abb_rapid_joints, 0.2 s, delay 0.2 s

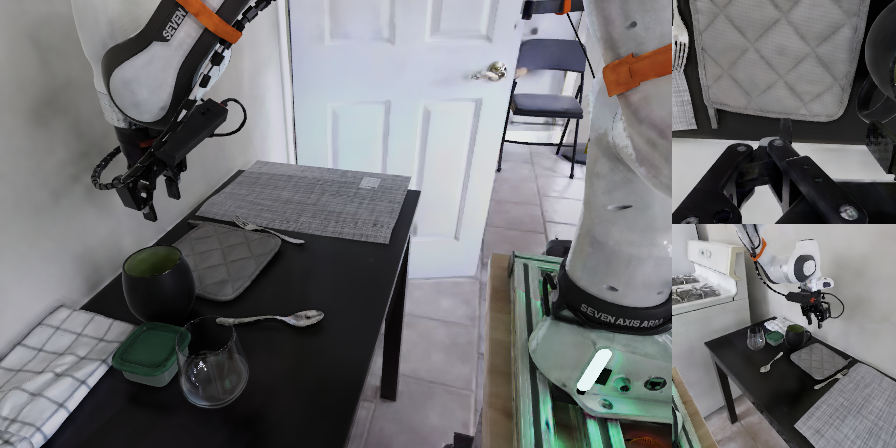R joints 9 25 -9 -109 -10 142 11, 665 -22 154, 14 -16 -98, 6 99 -15, 60. Camera 182 508 511, 27 -81 -52, -95 -31 -2
MoveAbsJ [8.8,24.8,-9.1,-109.4,-9.8,141.8,10.6], vmax, fine, tool0;
g_MoveTo 59.8;

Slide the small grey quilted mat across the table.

MoveAbsJ [1.5,26.4,-7.5,-111.7,-3.2,155.6,1.8], vmax, fine, tool0;
g_MoveTo 78.3;
